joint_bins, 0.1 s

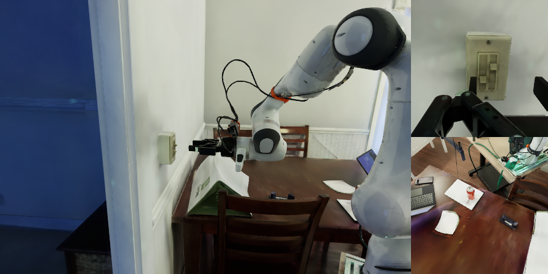R joints -36 5 9 -137 120 112 32, 106 631 374, -44 90 1, 90 44 1, 70. Camera -563 112 611, 80 55 -23, 57 -82 2

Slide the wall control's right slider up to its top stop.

128 128 128 128 128 128 128 254
